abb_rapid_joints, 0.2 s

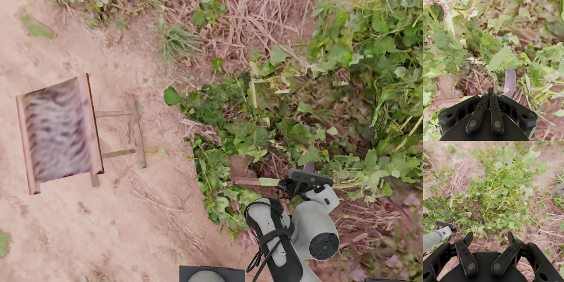R joints -6 -63 -4 -159 -1 123 -10, 348 -357 520, 47 -3 -88, 1 -100 4, 90. L joints -77 35 30 -145 6 185 -45, 378 8 67, 31 6 -95, -20 -97 -13, 0. Camera 506 139 1033, 0 16 -99, 0 -99 -16
T_ROB_R: MoveAbsJ [-6.1,-63.4,-4.3,-159.2,-1.2,123.4,-10.1], vmax, fine, tool0;
T_ROB_R: g_MoveTo 89.6;
T_ROB_L: MoveAbsJ [-76.5,35.4,30.3,-145.4,5.8,184.8,-45.3], vmax, fine, tool0;
T_ROB_L: g_MoveTo 0.4;

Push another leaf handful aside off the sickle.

T_ROB_L: MoveAbsJ [-74.2,33.2,29.0,-146.2,7.3,185.4,-43.3], vmax, fine, tool0;
T_ROB_L: g_MoveTo 0.2;
